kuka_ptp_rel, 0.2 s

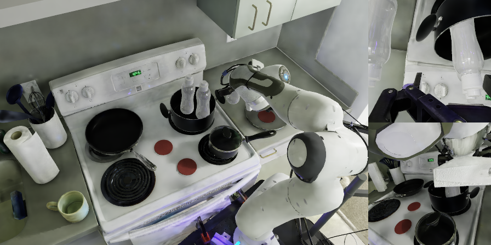R joints 7 -25 -38 -144 39 160 -71, 494 -266 230, 73 5 -68, -7 100 1, 88. Camera -173 477 1147, 51 -39 -76, -61 -79 0

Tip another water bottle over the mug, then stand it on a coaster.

PTP_REL {A1 -1.40, A2 -1.34, A3 2.34, A4 -1.24, A5 -1.27, A6 -0.12, A7 1.90}
GRIP(88.8)
